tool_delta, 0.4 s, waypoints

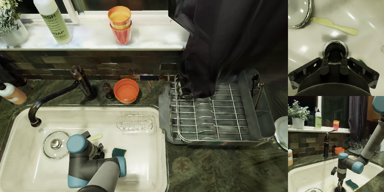R -268 1014 161, 0 100 0, 82 0 57, 33. Camera 823, 0 89 45, 100 1 0

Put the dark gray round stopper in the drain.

R500500503500500500472
